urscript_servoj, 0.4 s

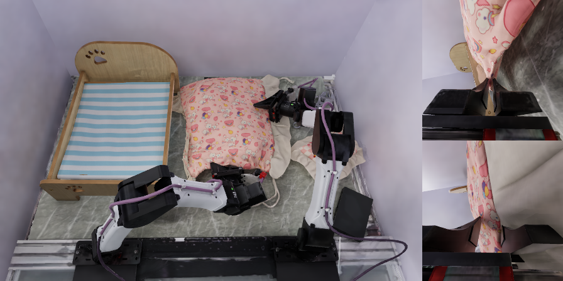R joints -6 137 84 14 -57 60, 526 -205 56, 53 78 -34, -23 -25 -94, 40. L joints -74 120 74 -22 -64 19, 257 -27 89, 91 8 -40, -38 -14 -91, 8. Camera -173 19 969, 52 -3 -86, -2 -100 3
servoj([-0.1125, 2.3867, 1.4737, 0.2425, -0.9883, 1.0386]) # right
rq_move(137) # right
servoj([-1.2887, 2.0893, 1.2967, -0.3817, -1.1251, 0.3334]) # left
rq_move(231) # left

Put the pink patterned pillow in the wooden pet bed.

servoj([-0.1319, 2.3498, 1.4376, 0.2424, -0.9748, 1.0068]) # right
rq_move(255) # right
servoj([-1.2962, 2.1042, 1.2937, -0.4003, -1.1242, 0.2944]) # left
rq_move(114) # left
